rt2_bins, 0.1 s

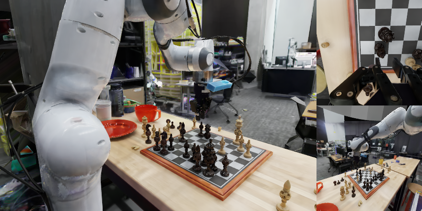R 616 131 111, 0 1 -100, -100 1 0, 27. Camera -104 -389 395, 64 72 -25, 75 -67 -1

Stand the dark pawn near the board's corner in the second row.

0 128 128 128 128 128 128 173
